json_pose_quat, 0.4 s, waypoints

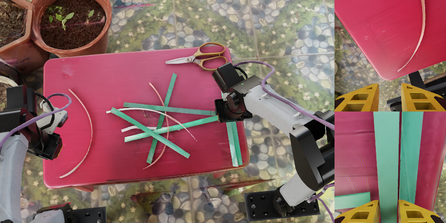R 277 -187 20, 5 2 -100, 0 -100 -2, 15. L 201 326 132, 0 0 -100, -42 -91 0, 18. Camera 0 27 1013, 30 -3 -95, -9 -100 0
{"right": {"position": [0.277, -0.187, 0.020], "rotation": [0.010, -1.000, -0.001, -0.025], "gripper": 0.015}, "left": {"position": [0.201, 0.326, 0.132], "rotation": [0.001, 0.977, -0.215, -0.001], "gripper": 0.018}}

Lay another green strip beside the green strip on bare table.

{"right": {"position": [0.276, -0.190, 0.020], "rotation": [0.003, -1.000, -0.001, -0.024], "gripper": 0.000}, "left": {"position": [0.201, 0.327, 0.132], "rotation": [0.004, 0.976, -0.216, -0.001]}}
